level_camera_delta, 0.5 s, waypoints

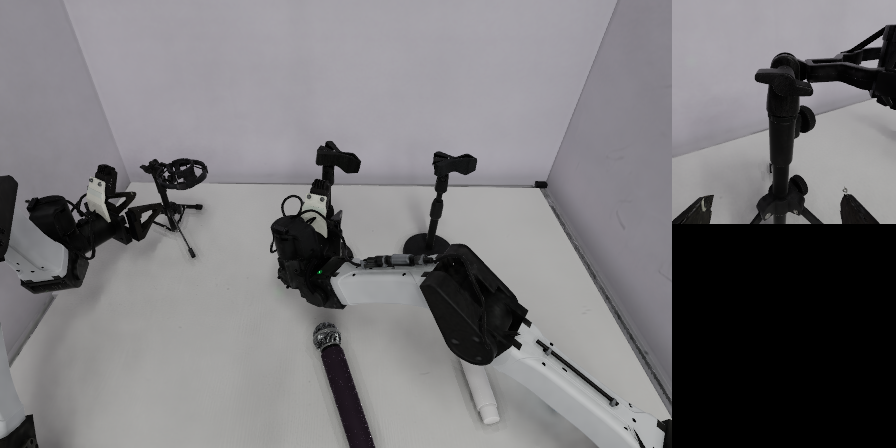R -8 558 681, 32 6 94, -95 2 32, 38. L -400 554 714, 50 6 86, 86 -1 -50, 79. Camera 680, 0 65 76, 100 -1 0

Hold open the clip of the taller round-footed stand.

R500500500500500500462 L500500500500500500501
